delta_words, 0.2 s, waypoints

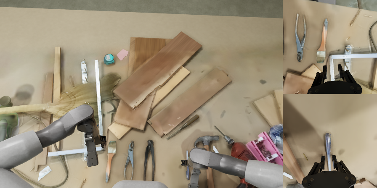R 234 1152 206, 1 100 9, -100 0 7, 21. L -195 1026 267, 2 99 -14, -99 0 -15, 31. Camera 1170, 0 89 46, 100 0 0

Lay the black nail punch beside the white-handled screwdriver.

R right 1 up 30 away 16 cw 2 tipleft 1 open 15 L right 0 tipaway 0 open 1
